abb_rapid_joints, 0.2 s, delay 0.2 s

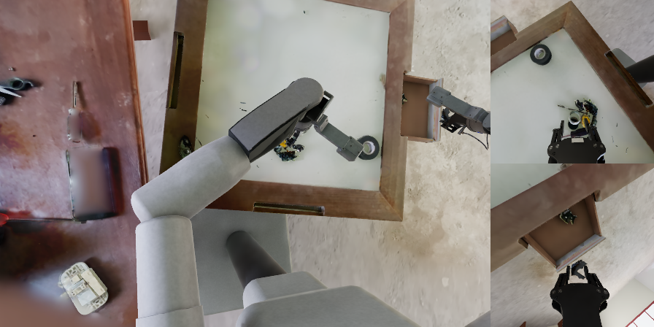R joints 84 74 -116 -69 22 32 34, 423 -629 72, 23 -35 -91, 72 -57 41, 34. L joints -67 1 87 -60 2 14 -72, 407 -126 69, -11 -26 -96, -75 66 -9, 51. Camera 311 172 849, 3 -18 -98, -10 -98 17
T_ROB_R: MoveAbsJ [84.0,74.3,-116.1,-69.2,22.3,31.7,34.4], vmax, fine, tool0;
T_ROB_R: g_MoveTo 34.5;
T_ROB_L: MoveAbsJ [-66.9,1.2,86.8,-60.4,2.5,13.7,-71.7], vmax, fine, tool0;
T_ROB_L: g_MoveTo 51.2;

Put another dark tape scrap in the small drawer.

T_ROB_R: MoveAbsJ [82.8,73.4,-116.3,-67.9,23.7,30.9,33.2], vmax, fine, tool0;
T_ROB_R: g_MoveTo 29.1;
T_ROB_L: MoveAbsJ [-67.1,0.4,87.7,-59.8,2.7,14.6,-71.7], vmax, fine, tool0;
T_ROB_L: g_MoveTo 45.8;
